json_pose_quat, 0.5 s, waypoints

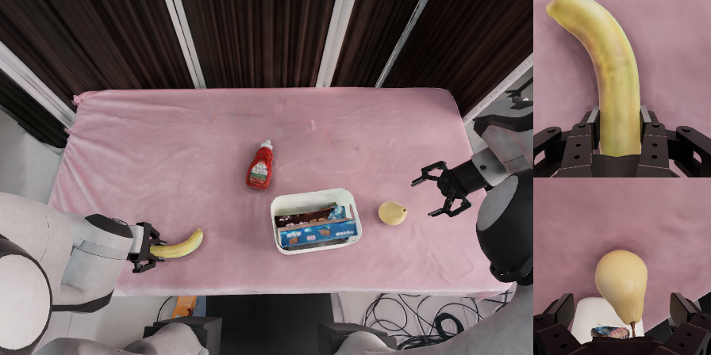R 417 -421 108, -23 60 -77, -94 -35 0, 85. L 257 325 22, 2 -37 -93, -100 -5 0, 31. Camera 140 -3 874, 39 3 -92, 4 -100 -1
{"right": {"position": [0.417, -0.421, 0.108], "rotation": [0.193, -0.773, 0.535, 0.281], "gripper": 0.085}, "left": {"position": [0.257, 0.325, 0.022], "rotation": [0.130, 0.711, -0.677, 0.137], "gripper": 0.031}}

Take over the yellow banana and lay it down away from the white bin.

{"right": {"position": [0.416, -0.421, 0.107], "rotation": [0.195, -0.772, 0.535, 0.281]}, "left": {"position": [0.257, 0.328, 0.028], "rotation": [0.130, 0.711, -0.677, 0.138], "gripper": 0.071}}
